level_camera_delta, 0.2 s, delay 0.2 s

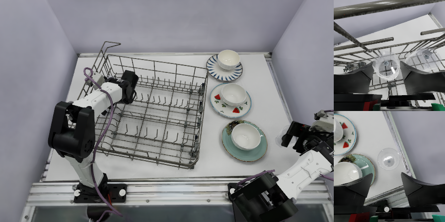R 506 724 286, 25 66 71, 94 1 -33, 88. L -296 731 475, -85 43 32, 35 -2 94, 73. Camera 856, 0 87 50, 100 0 0

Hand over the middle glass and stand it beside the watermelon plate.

R500500500500500500501 L519434498502500497475
